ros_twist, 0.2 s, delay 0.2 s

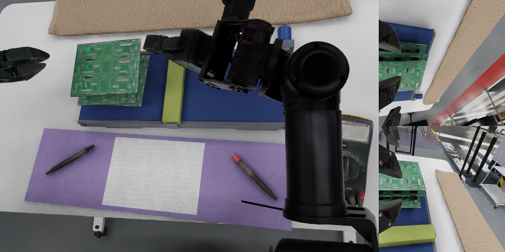R 528 -12 176, 42 72 -56, 3 -62 -78, 38. L 513 232 173, 48 -68 -56, 3 -62 78, 42. Camera 156 -200 752, 34 18 -92, 7 -98 -17

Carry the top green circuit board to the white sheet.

right_twist: {linear: {x: 0.005, y: 0.022, z: 0.007}, angular: {x: 0.03, y: 0.00, z: 0.00}}
right_gripper: {position: 0.038}
left_twist: {linear: {x: -0.001, y: -0.007, z: 0.007}, angular: {x: -0.02, y: 0.00, z: 0.01}}
left_gripper: {position: 0.041}
